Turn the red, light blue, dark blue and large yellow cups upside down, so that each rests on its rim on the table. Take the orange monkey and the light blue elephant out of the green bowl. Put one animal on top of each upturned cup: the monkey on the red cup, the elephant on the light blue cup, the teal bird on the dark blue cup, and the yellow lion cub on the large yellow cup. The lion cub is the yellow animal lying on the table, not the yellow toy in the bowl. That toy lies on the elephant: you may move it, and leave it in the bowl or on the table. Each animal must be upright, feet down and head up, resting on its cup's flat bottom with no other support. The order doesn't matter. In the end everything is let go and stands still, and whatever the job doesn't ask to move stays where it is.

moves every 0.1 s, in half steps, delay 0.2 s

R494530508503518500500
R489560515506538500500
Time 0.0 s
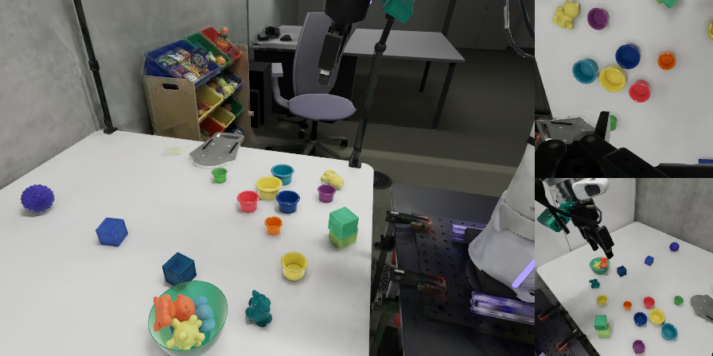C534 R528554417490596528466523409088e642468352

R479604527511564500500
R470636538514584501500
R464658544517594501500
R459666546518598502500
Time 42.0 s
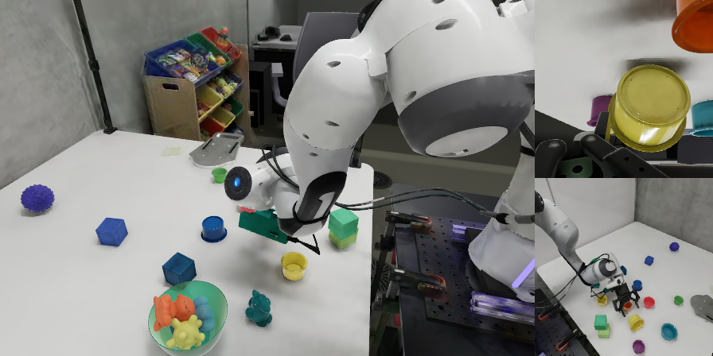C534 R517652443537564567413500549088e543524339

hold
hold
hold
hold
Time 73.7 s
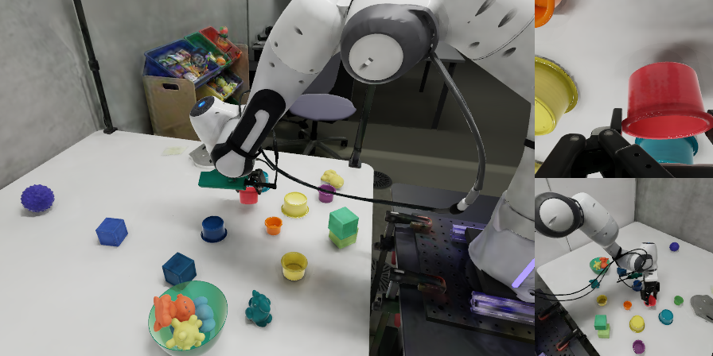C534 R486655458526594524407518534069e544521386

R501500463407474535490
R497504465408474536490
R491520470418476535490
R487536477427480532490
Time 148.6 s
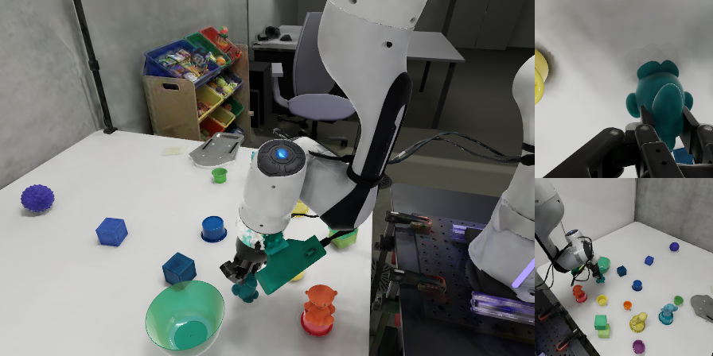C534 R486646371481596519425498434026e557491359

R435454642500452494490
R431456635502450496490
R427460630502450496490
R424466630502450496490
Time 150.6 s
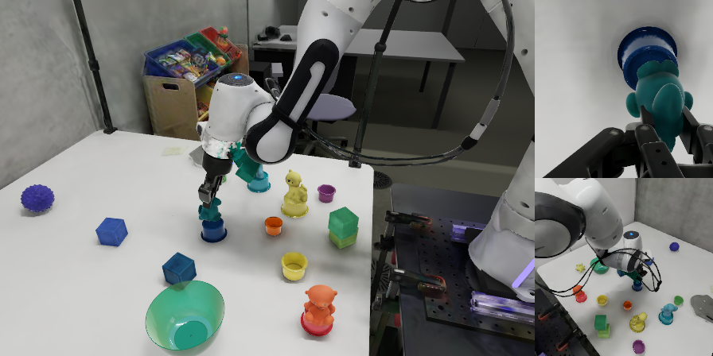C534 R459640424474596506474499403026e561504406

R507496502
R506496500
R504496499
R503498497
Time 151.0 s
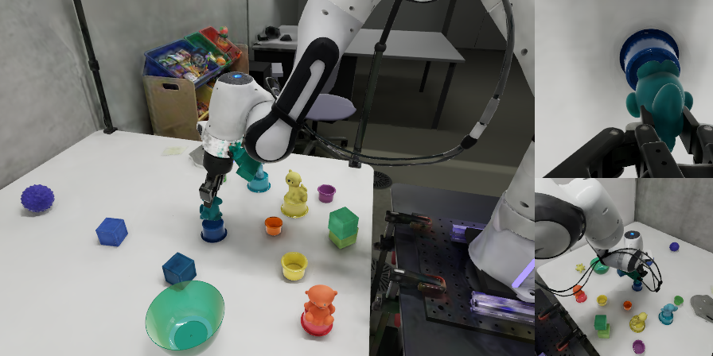C534 R460640425475597506474499403026e562504407

R503498497
R503500497
R503500497
R503500497
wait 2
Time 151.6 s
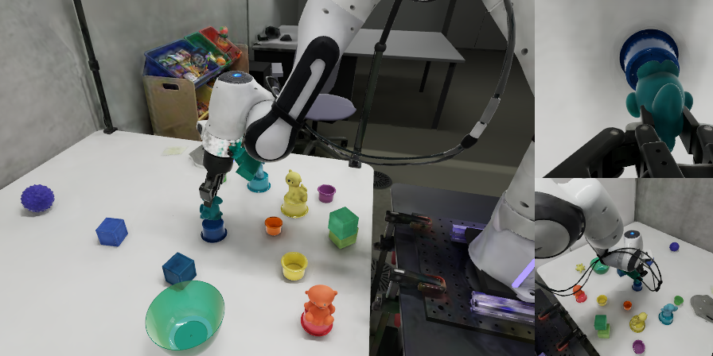C534 R460640425475597506474499403026e562504406

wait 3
R500514500501500501490
R500526500503498503490
R499532499
R494536500504498504490
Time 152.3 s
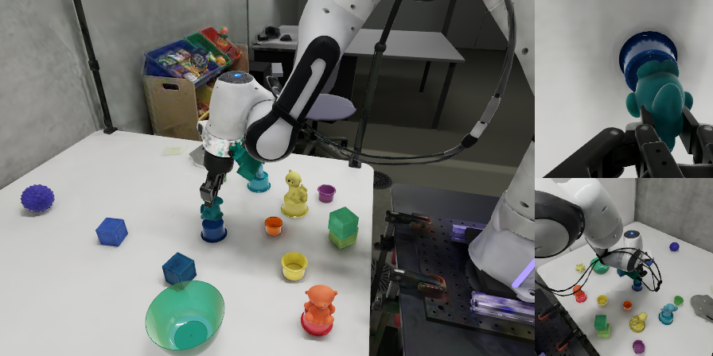C534 R461640424475597506474499403026e562504406

R490536501504498504490
R487536501504498504490
R486528502
R484522504
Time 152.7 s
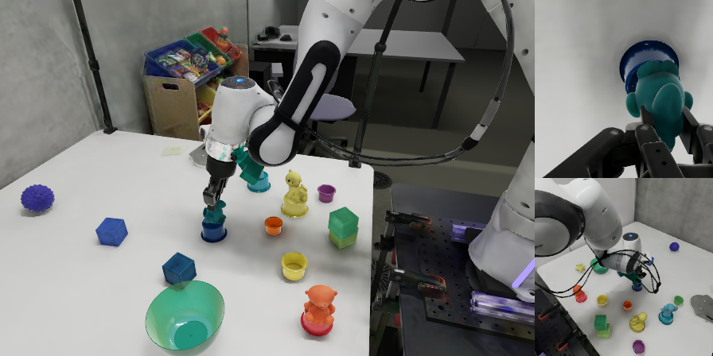C534 R462643424476597506475500403026e561504406

R483518505503500506490
R481516506503500506490
R483516505503500506540
R486516505501500504540
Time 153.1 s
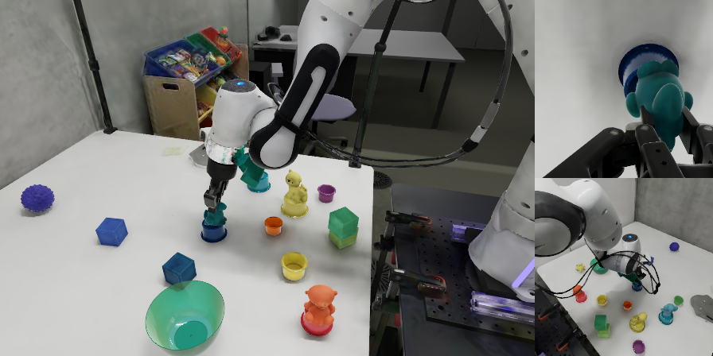C534 R462644424476597506476500403026e560505405

R487514504500502503540
R490508504501502501534
R493502504501502501525
R496498501500500500517
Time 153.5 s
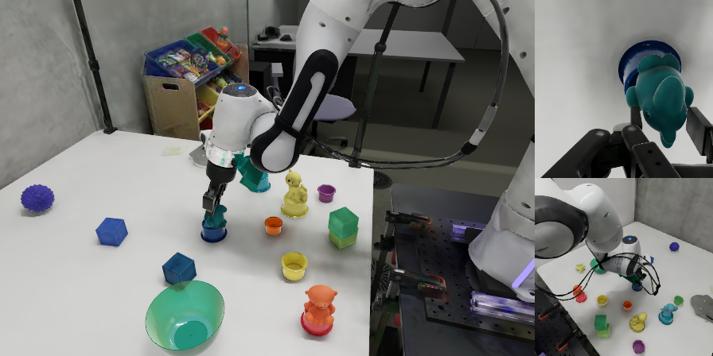C534 R461646424474596507476500403046e559507406

R500496500500500500508
R503496500
R504498499
R504498499
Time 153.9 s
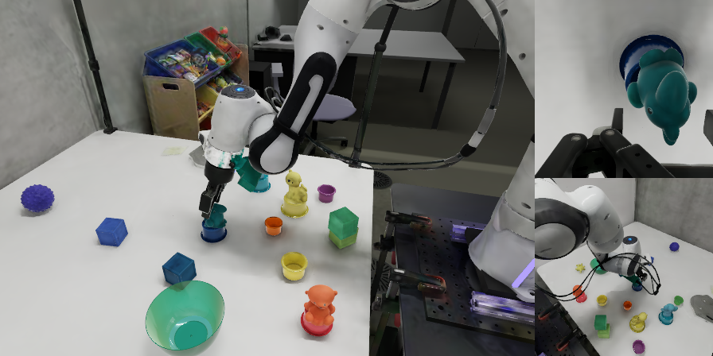C534 R460646425473596508476501403068e559507405

R504498499
R504498499
R504498499
R504498499
R510472496
R517444495
R526404493
R537372490
R547342489
R551324488500498494500
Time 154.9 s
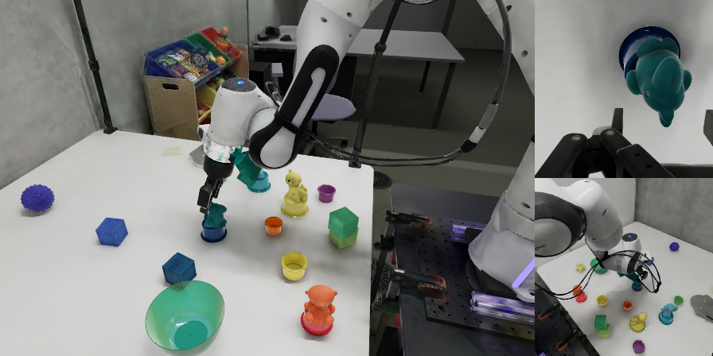C534 R459640424472596508475500403068e561503405

R551344488499496493500
R549372488499496493500
R541424489499496493500
R534466490500496494500
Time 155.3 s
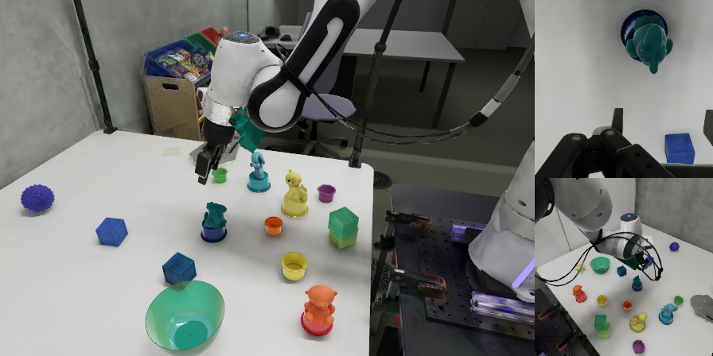C534 R461614424471595508474500404068e572489401

R526492490499496496500
R522502491496496496500
R516500494497496497500
R513496496
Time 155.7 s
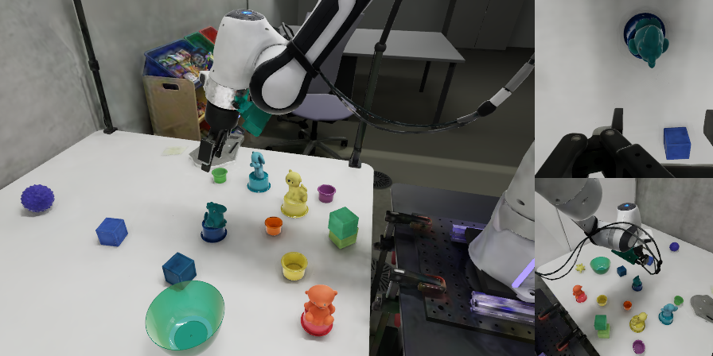C534 R464610424473596509474502404068e576484399

R510494496
R507494496
R506494497
R504496499
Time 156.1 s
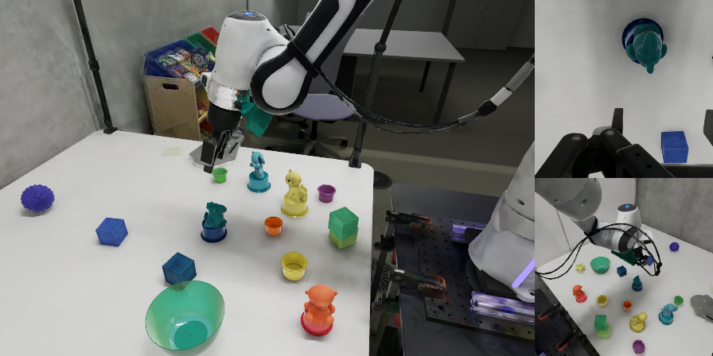C534 R465610423473596507475500403068e576484399

hold
hold
hold
hold
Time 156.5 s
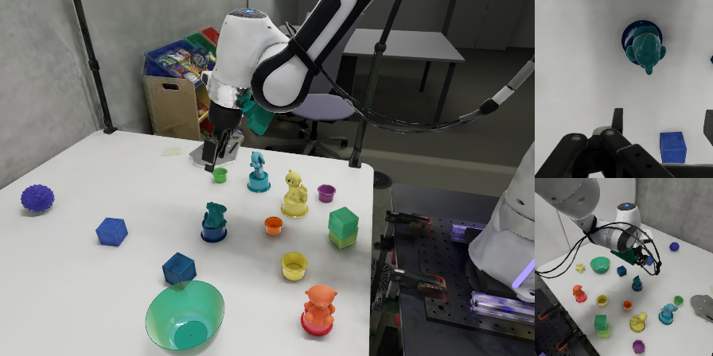C534 R466609423473596507476501403068e577483398

hold
hold
hold
hold
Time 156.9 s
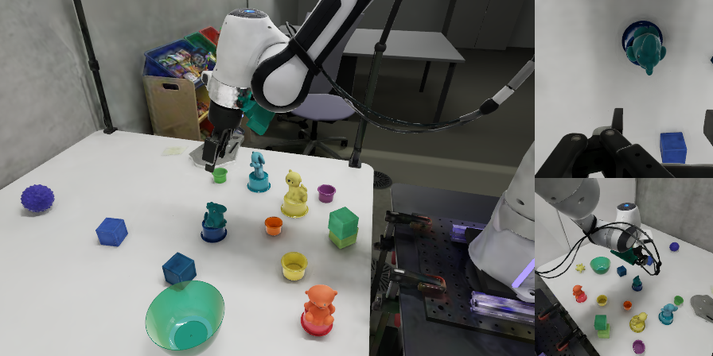C534 R466609423474596507476501403068e577483398

hold
hold
hold
hold
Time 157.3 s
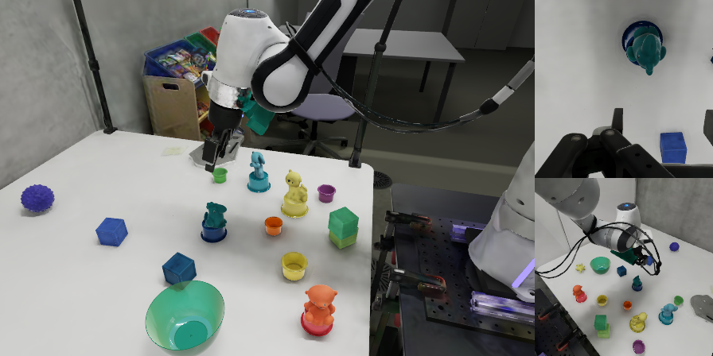C534 R466609423474596507476501403068e577483398

hold
hold
hold
hold
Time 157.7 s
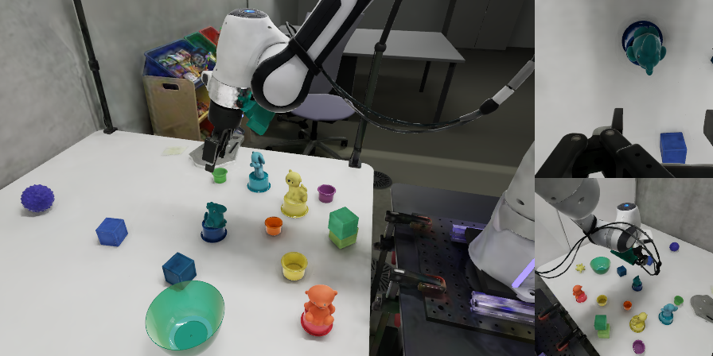C534 R466609423474596507476501403068e577483398

done
